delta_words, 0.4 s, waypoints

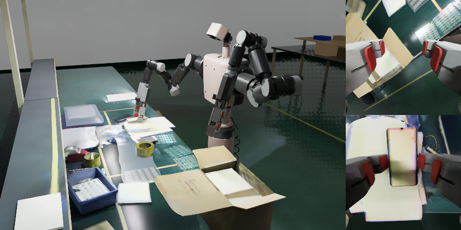R -259 828 2171, -24 97 -9, -34 0 94, 69. L 177 551 1297, -26 96 -10, 36 19 91, 105. Camera 865, 0 34 94, 100 0 0

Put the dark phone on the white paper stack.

R up 1 open 4 L right 0 tipaway 0 open 1
